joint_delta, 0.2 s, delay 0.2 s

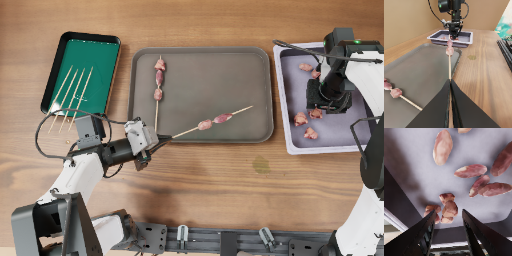R joints 5 121 91 -65 0 8, 374 -216 52, -9 0 -100, -5 -100 1, 47. L joints 20 77 22 -16 69 70, 236 170 105, 43 -84 -33, -89 -46 0, 3. Camera 32 53 880, 29 7 -95, 11 -99 -4

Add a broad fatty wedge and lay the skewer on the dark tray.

R497498469541498505501 L500500500500500500497
